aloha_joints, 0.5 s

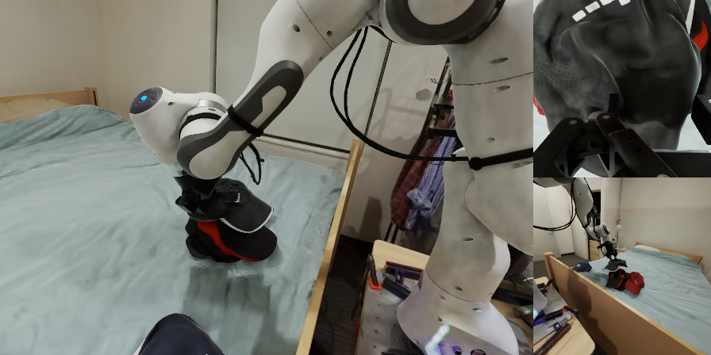R joints 16 24 -7 -112 -35 125 32, 598 -9 185, 0 -52 -85, -2 85 -52, 61. Camera 199 529 570, 35 -84 -41, -90 -42 9
[0.286, 0.422, -0.129, -1.952, -0.611, 2.180, 0.564, 0.70]

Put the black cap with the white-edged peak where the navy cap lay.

[0.291, 0.422, -0.128, -1.948, -0.604, 2.178, 0.563, 0.25]
